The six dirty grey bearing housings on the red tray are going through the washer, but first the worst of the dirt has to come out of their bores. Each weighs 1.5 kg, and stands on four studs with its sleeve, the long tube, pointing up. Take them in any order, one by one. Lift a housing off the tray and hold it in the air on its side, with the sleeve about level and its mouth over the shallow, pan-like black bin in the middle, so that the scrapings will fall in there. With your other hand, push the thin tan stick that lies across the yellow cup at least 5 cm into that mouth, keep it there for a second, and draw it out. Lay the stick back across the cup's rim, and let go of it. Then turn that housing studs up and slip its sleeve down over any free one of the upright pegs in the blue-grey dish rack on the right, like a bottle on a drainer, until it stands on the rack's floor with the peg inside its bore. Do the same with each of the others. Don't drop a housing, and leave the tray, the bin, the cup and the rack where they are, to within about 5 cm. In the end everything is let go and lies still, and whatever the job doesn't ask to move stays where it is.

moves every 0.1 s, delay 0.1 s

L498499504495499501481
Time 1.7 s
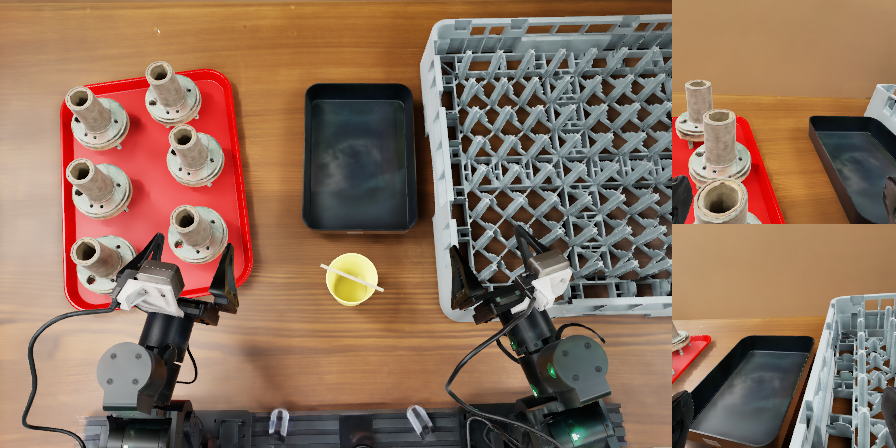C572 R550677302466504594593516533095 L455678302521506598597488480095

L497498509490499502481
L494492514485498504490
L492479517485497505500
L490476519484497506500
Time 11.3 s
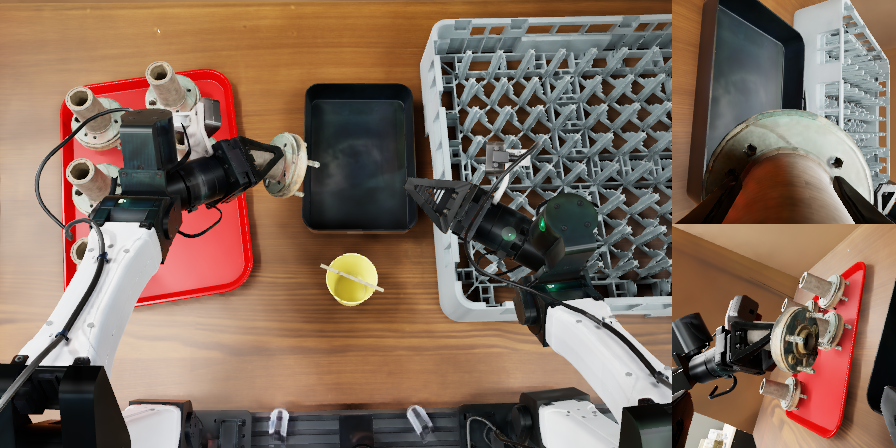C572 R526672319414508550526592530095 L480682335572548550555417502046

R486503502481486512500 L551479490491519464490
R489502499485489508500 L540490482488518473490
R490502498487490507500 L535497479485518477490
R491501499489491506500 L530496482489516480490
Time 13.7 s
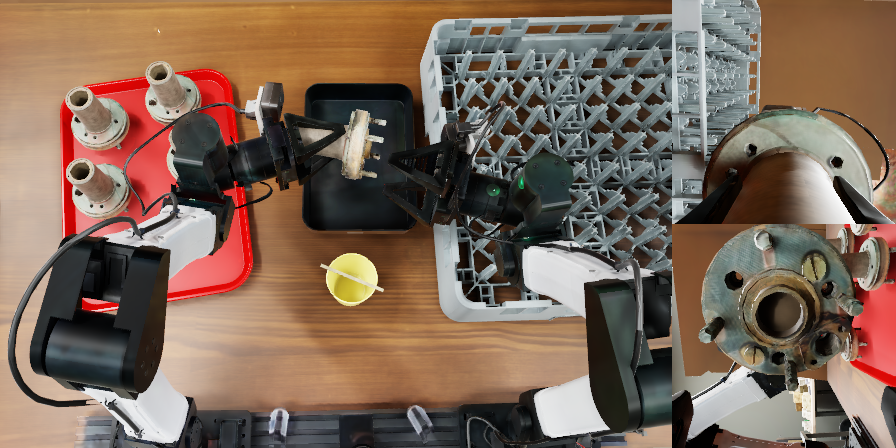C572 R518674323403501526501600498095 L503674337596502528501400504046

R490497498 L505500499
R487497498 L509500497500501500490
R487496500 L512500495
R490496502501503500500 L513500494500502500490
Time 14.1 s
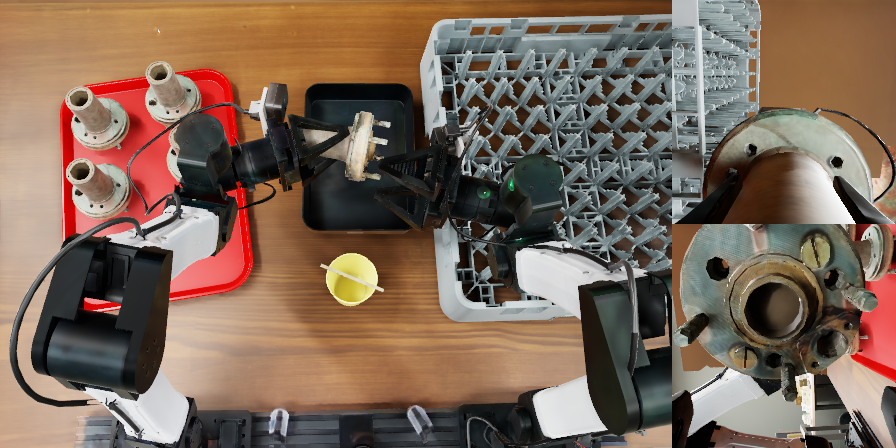C572 R514675321403502523501600497095 L505674336596502527501400504046

R493496504501504500500 L514501494500502500490
R499495507502505500500 L513500494500502500490
R503495509502505501500 L512501494500502500490
R507495510502506501500 L510501495500502500490
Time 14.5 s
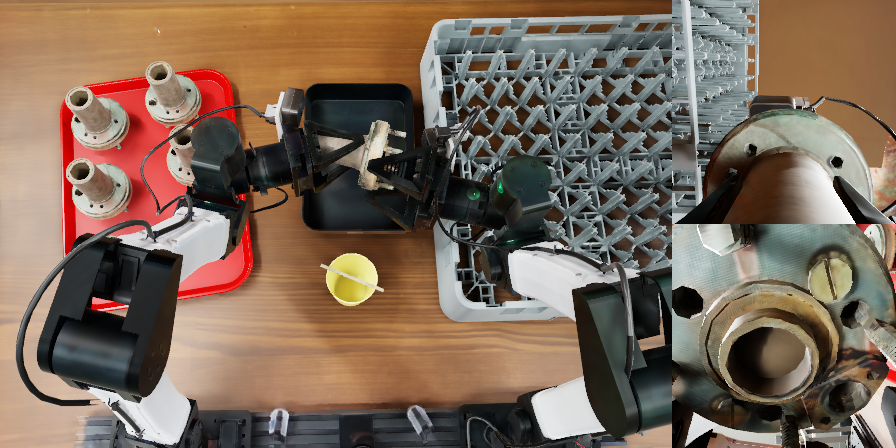C572 R512675321403502524501600497095 L510674332598501522501400503046

R510496510501506501500 L509501495
R509497508500505500500 L505501498
R510497509500505500500 L505501498499500500490
R512497509500505500500 L505501497499501500490
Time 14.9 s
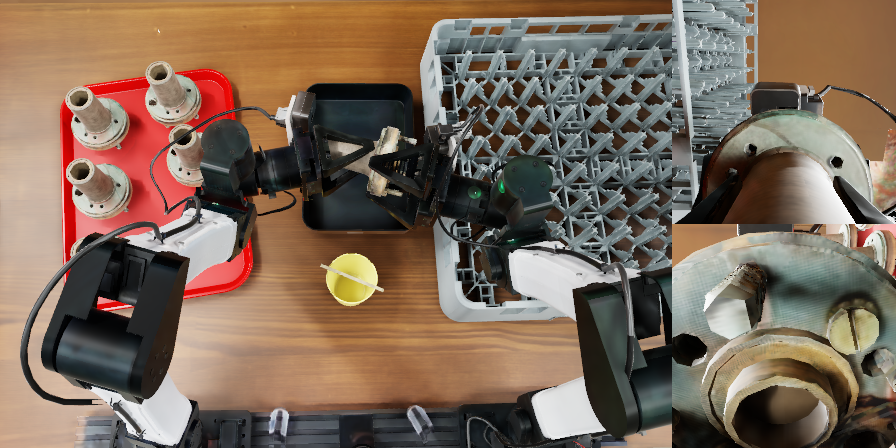C572 R512674322403502525501600498095 L513674331598501520501400503046

R513497509501506501500 L506500495
R513497509501506501500 L507500493500503500490
R513498509500506501500 L507499493
R512499508499505500500 L506499494
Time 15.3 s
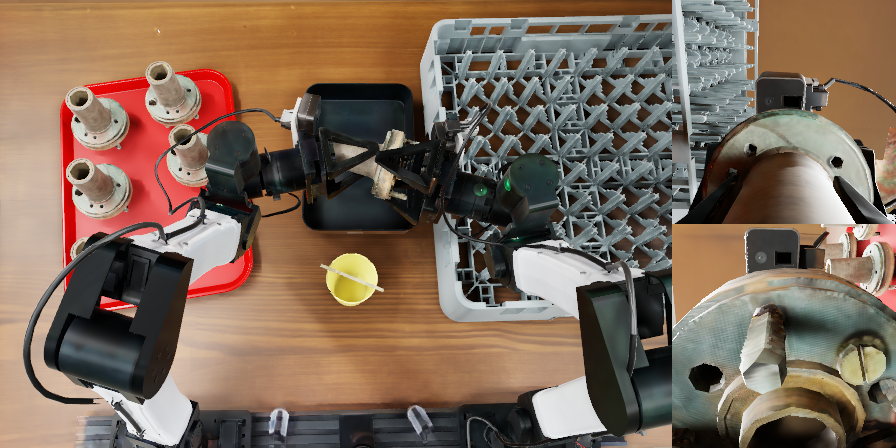C572 R514674324404501528501600499095 L515675330598501518501400504046

R510499506499504500500 L503499496
R507499505500503500500 L501499498
R506497504501503501500
R505497504501503501500
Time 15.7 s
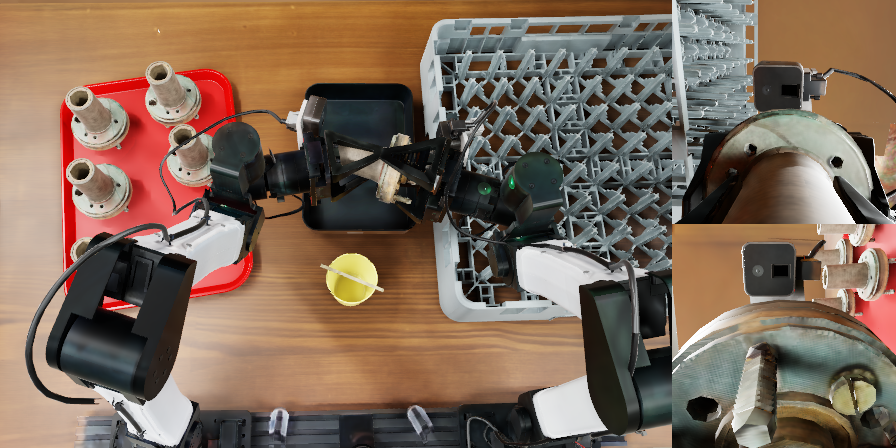C572 R516674325405502530501600498095 L516675329599501517501400504046

R505498504500503501500
R504499503
R503499502
R502499501
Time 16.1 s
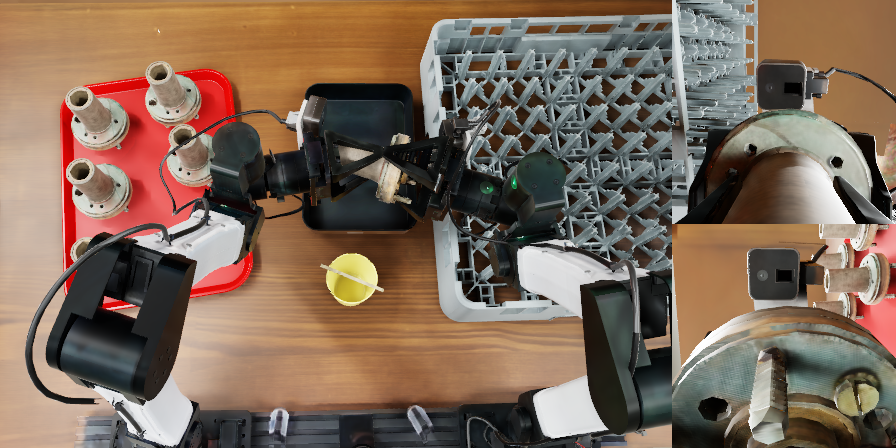C572 R516674326405501531501600498095 L516674329599501517501400504046

R502500501
hold
hold
R504500501 L501500498500501500490
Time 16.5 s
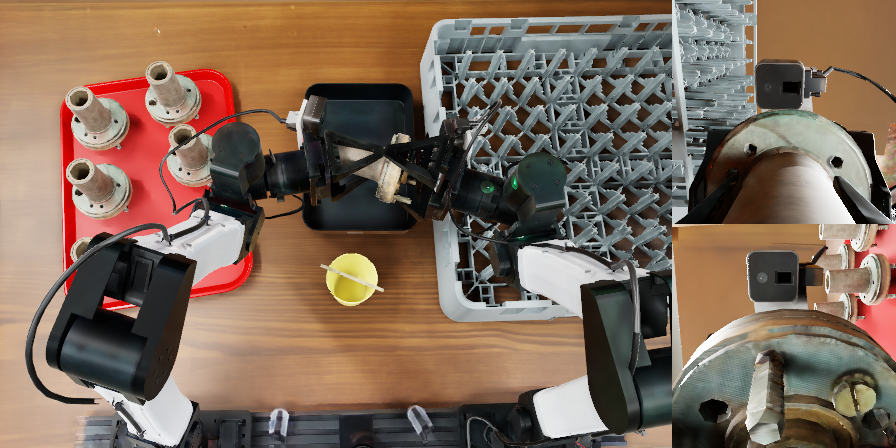C572 R517674326405501531500600497095 L516674329599501517501400503046

R507500503501502499500 L502500496
R507500502 L503500496
R503500501 L502500497
L501499497
L501499497
